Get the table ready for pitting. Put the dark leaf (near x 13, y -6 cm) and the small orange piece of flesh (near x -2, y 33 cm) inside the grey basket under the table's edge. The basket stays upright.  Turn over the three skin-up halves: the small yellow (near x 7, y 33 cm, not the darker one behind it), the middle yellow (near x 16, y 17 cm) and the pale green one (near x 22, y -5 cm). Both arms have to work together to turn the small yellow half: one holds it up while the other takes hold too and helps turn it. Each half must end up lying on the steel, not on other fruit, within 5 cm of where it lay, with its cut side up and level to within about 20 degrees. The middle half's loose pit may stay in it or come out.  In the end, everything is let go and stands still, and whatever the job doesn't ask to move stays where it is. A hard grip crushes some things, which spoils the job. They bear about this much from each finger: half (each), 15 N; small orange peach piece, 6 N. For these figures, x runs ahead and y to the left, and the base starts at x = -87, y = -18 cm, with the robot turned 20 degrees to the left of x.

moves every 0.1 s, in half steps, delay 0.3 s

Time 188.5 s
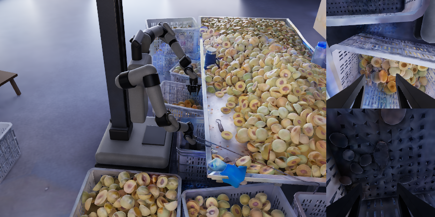C534 R547836600506600501598494480048e497728559 L551761671510600499401510511041e495662721

R490386483495502494500
R490386487495502493500
R491390489497502492500
R487396489
R490426487
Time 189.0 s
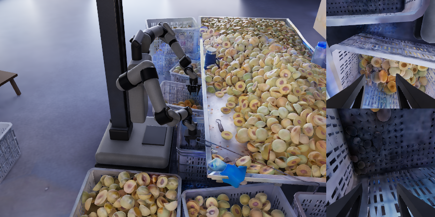C534 R545806599511599500597489481048e497713546 L551761671510600499401510511041e495662721

R493450489
R491480491
R491496493
R495502494
R495502494
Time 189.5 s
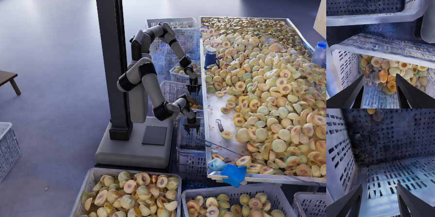C534 R544788599514599500597486480048e496703540 L551761671510600499401510511041e495662721

R495502494
R497502494
R498502498
hold
hold
hold
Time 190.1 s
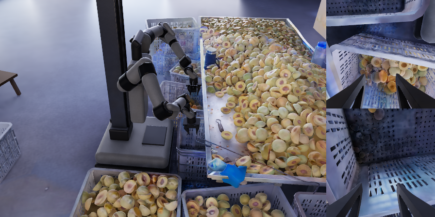C534 R543788598514599499597487480048e496702540 L551761671510600499401510511041e495662721

hold
hold
hold
hold
hold
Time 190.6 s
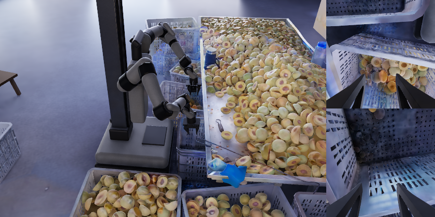C534 R543788598513599499597487480048e496702540 L551761671510600499401510511041e495662721

hold
hold
hold
hold
hold
